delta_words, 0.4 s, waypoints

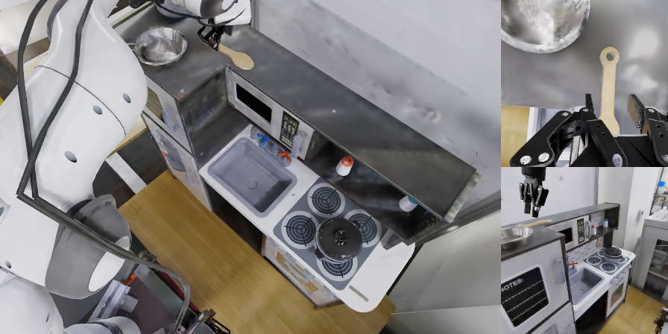R -71 530 601, -14 95 27, 59 -14 80, 47. Camera 952, 0 89 45, 100 0 0

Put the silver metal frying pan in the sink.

R left 161 up 37 near 6 ccw 27 tipright 2 open 1
